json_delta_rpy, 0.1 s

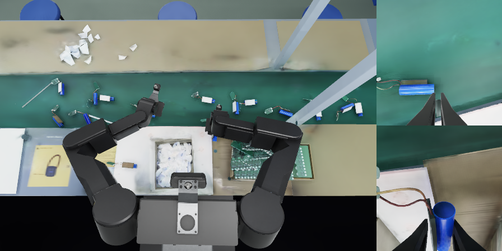R 356 -118 65, -15 2 -99, -12 -99 0, 27. L 473 169 96, 35 -7 -93, -27 -96 -3, 6. Camera 53 -1 1164, 30 1 -95, 3 -100 0

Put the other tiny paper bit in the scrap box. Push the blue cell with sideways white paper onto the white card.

{"right": {"position": {"x": -13.0, "y": 7.4, "z": -8.1}, "rotation": {"roll": 0.0, "pitch": 0.1, "yaw": 3.2}, "grip": 0.23}, "left": {"position": {"x": -26.1, "y": -7.7, "z": 8.3}, "rotation": {"roll": 0.4, "pitch": 0.0, "yaw": -7.0}, "grip": 0.01}}
